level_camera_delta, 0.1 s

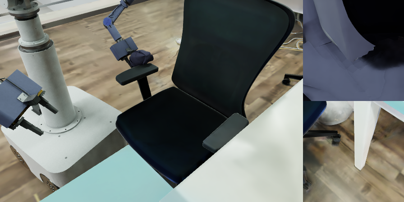R -300 481 488, 70 71 -11, -15 -1 -99, 81. L -99 728 1211, 54 71 -46, -66 1 -75, 43. Camera 1353, 0 64 77, 100 0 0

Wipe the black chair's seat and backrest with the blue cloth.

R500500500500500500501 L505503500500500500487
